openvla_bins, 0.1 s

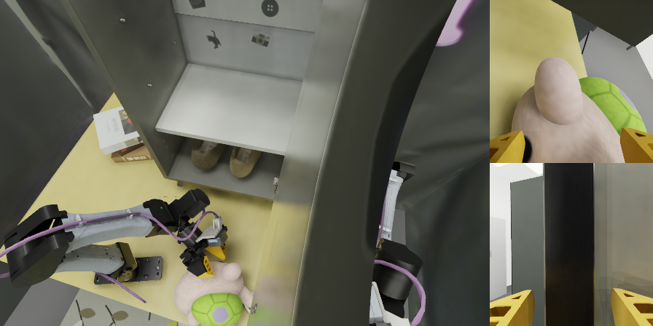R 56 205 349, -91 -12 -41, -10 -87 49, 49. L -78 278 733, 65 76 3, -35 34 -87, 63. Camera 889, 0 -50 -86

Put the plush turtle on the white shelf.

128 128 128 128 128 128 136 131 132 128 128 128 129 171
